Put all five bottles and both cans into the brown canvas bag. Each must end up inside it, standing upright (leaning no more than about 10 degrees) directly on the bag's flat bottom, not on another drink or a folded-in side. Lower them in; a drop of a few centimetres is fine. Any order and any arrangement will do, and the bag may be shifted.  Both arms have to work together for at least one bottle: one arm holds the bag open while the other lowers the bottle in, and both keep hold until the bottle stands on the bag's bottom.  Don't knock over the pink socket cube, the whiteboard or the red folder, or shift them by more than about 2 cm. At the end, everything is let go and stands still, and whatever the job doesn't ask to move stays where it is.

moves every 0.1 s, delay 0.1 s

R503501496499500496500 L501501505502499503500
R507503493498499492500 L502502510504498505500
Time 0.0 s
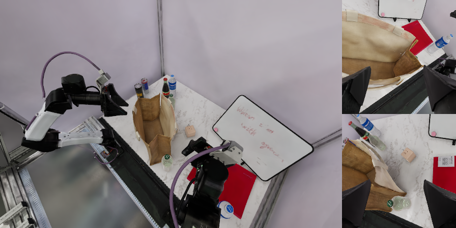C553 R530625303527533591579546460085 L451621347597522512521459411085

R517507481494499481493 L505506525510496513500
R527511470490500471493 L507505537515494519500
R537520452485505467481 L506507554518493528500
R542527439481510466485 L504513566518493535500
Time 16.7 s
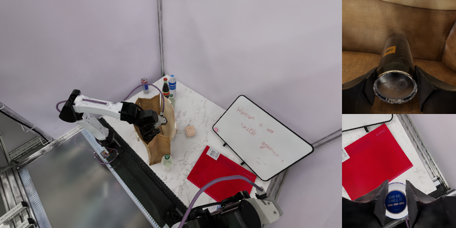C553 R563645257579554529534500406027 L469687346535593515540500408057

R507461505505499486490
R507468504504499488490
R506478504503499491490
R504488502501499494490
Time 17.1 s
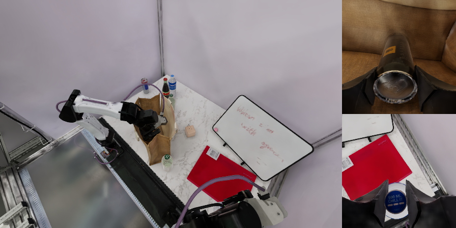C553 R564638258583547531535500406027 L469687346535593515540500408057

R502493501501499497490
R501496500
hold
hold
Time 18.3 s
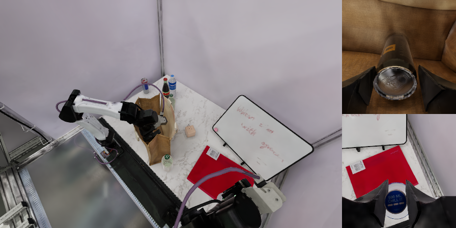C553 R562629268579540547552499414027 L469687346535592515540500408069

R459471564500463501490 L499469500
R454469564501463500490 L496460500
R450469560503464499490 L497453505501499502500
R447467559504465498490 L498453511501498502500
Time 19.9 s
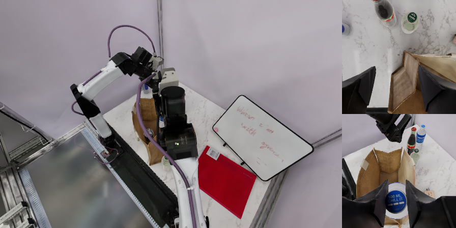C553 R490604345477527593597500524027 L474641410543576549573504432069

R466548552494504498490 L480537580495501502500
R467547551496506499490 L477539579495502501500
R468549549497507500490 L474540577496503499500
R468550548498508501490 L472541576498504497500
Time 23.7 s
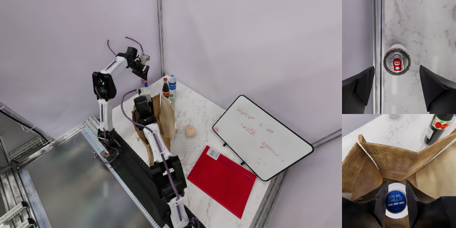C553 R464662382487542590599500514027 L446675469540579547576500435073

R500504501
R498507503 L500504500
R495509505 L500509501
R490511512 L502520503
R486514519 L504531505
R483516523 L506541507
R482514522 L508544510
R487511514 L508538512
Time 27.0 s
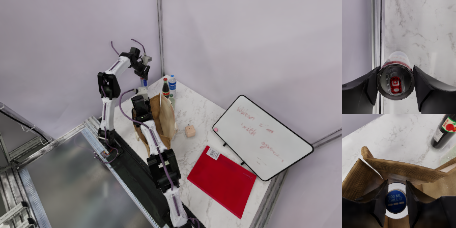C553 R458668389487542590599500514027 L448680472537582543577498436053

L501464502507501497490
L502463503508501497490
L502462504509501497490
L502463505509501497490
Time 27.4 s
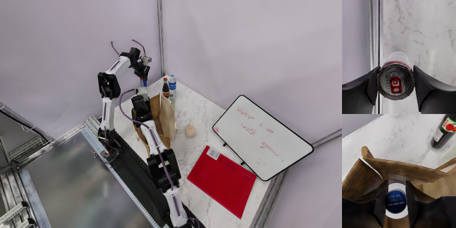C553 R458668389487542590599500514027 L447680471537583541577497436053

L502469503508501497490
L501474501506501498490
L501480499504501498490
L501483499504501498490
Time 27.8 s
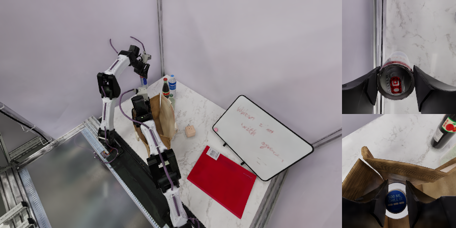C553 R458668389487542590599500514027 L448675472538581545577499436053

L501487499503501499490
L501492499
hold
L501505501
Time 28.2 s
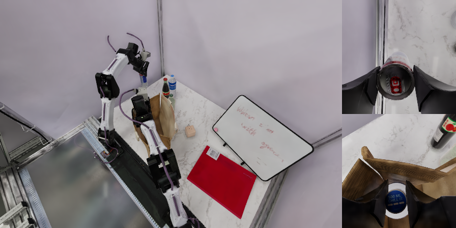C553 R458668389487542590599500514027 L448670472539579548577500436053

L501507501
L501507501
L500507501
L500506501
L500506501
L500506501
L500506501
L500506501
R500501500500500500520 L500506501
R500501500500500500520 L500506501
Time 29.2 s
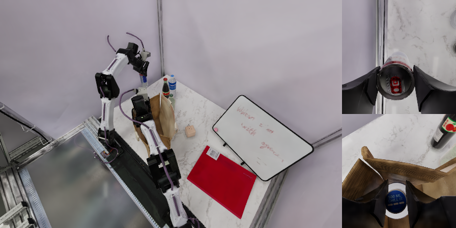C553 R458668389487542590599500514027 L448670472539578548577501436053

R500501500500500500519 L500506501
R502509495496500498500 L500506501
R504516491492500497500 L500505501
R504518491492500497500 L500505501
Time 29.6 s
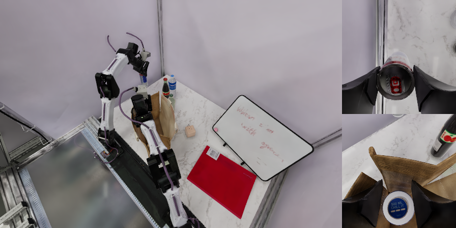C553 R457664391486535593599502514045 L448670472539579548577500436053

R504517491492500497500 L500504501
R503516491492500497500 L500502500
R503514493493500497500
R502502495495500498500
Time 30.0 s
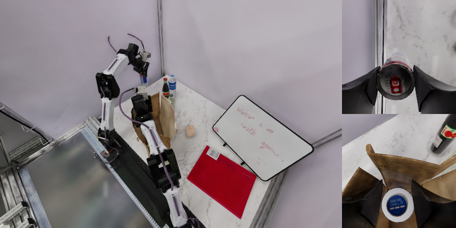C553 R458666390486539591599501514045 L448671472539579547577500436053

R501489497
R501470500 L503495496500498500490
R500457501 L506491492500496500490
R506453497501502500500 L515481479499492500490
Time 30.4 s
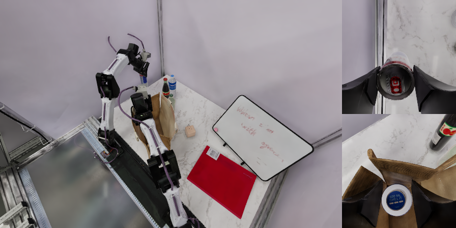C553 R458661389487541590599501514045 L448671472539579547577500436053

R511460494500503499500 L522471468498488501490
R519474487498505497500 L529451453500484500490
R525473483498507497500 L530432441503481500490
R534454474502509498505 L527419433507481498490
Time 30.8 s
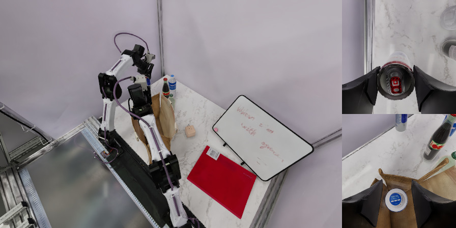C553 R460646387488538592599501512045 L458670465536582546580499440053

R542433469506511499505 L522417430508481497490
R551423460508514499505 L516424431509484496490
R556423455509515499500 L512433434509486496490
R555439446505516499505 L508437436510490496490
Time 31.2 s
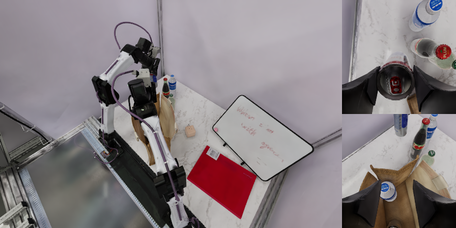C553 R471627377497533594600499503050 L471647444537575555584499445053

R553456441502516499500 L506437435511492495490
R543490437494514498507 L503436433513496494490
R535520436488512498500 L500433432514498492490
R521552436482509498506 L497435429514501491490
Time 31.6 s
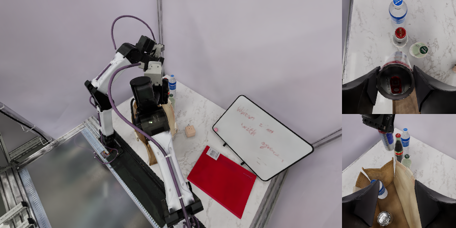C553 R486605356509525596599502490057 L480631423542568560582500442053

R510571436479507499500 L494440427513502490490
R501582437481504499500 L493457426509504493490
R498583438484503500500 L493474427505504496490
R500584441488502500500 L494505431498503502490
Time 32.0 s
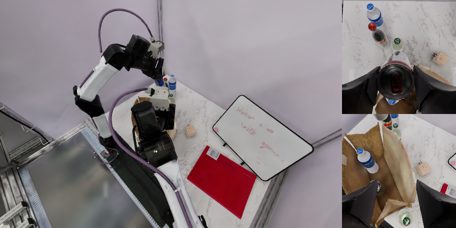C553 R491620333514539591599500485061 L484615397557557559573499431053

R502580444492501501500 L497530436493501508490
R503580451494500501500 L498553445489496513490
R502578457497500502500 L499563451487492515490
R501571474498500501500 L496564463489487514490
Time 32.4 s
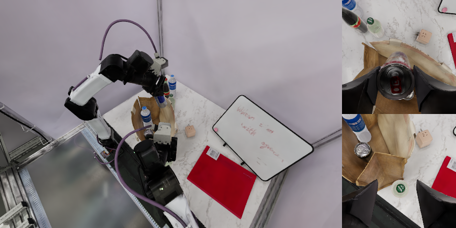C553 R494646309511548587599499487061 L488627370557569545563498423053

R500567487498499501500 L493562472491485512490
R500550503 L492553487496485508490
R498537511 L492545497499486504490
R496523513 L494525506503488498490
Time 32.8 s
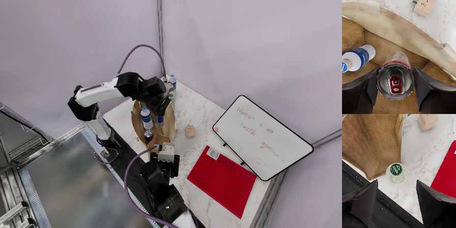C553 R495661303510549587599500488061 L487647360542582539567500426053

R495516511 L496507509505490494490
R495515508 L498493511506492492490
R496516506497499497500 L498489511506493493490
R497518505496499497500 L497490511506494496490
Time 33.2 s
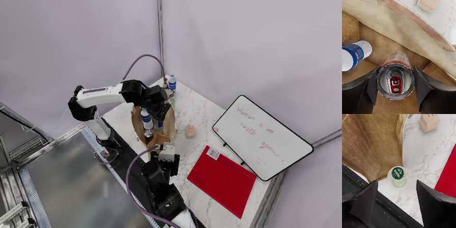C553 R495661305510547588599503487061 L487653359541582539570499429053

R497518504496499497500 L495493511506494498490
R498516503496499497500 L494494510506494499490
R498511502497499497500 L493494510506494499490
R499504501 L494494510506494499490
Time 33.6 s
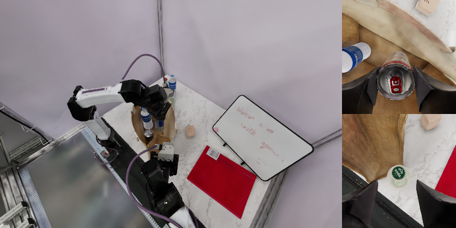C553 R494665306510549587599501488061 L487653360542581540571498430053

L494495508505496499490
R500498500 L495497506503497500490
R501498500 L496499503
hold
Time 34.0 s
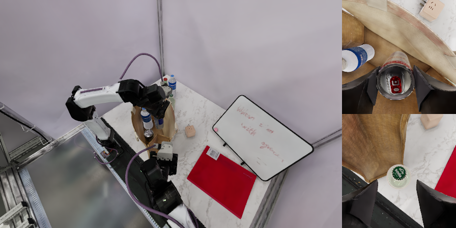C553 R494666307510550586599499488061 L486651362542579545574499432053

L499502500
L499502499
L499502499
L499502499
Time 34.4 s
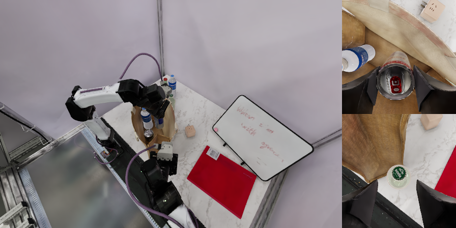C553 R494666307510549586599500488061 L486651362542578546574500433053

hold
hold
hold
hold
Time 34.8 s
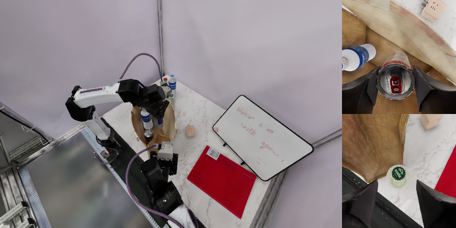C553 R494666307510549586599500488061 L485651362541579546574500433053

hold
R501502504 L500506499
R502505508 L499511498
R504512517 L498526498
R504520523 L498535497
R502526524 L501538498500500496490
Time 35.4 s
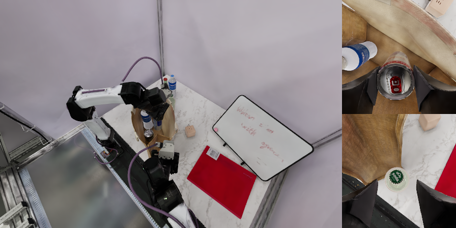C553 R496667309512550586599500487061 L484657362537581546574504433053

R499526523 L505536499500500493490
R495522519503497502500 L510534500500500491490
R495518518504497502500 L512535500500500491490
R495512515504498502500 L513535500500500491490
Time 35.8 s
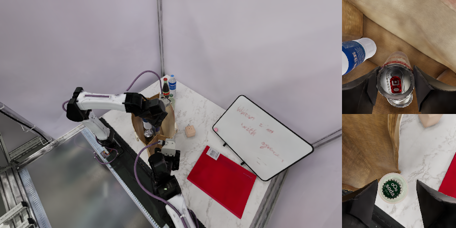C553 R497677314512552584599498487061 L481672361535582545574506433053

R496508512503498502500 L513535501500500491490
R496502509503499502500 L513529501501500491490
R497500505503499501500 L513523501501500491490
R497501503 L513514501500500491490
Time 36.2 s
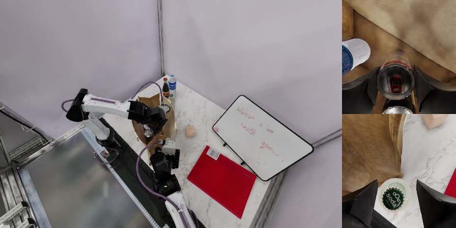C553 R497680317511550586599500487061 L481687361536582545574505433053

R498502502 L512510501500500492490
R498502501500499500482 L508508500500500495490
R498502501500499500482 L503508500
R498502501500499500487 L500508500
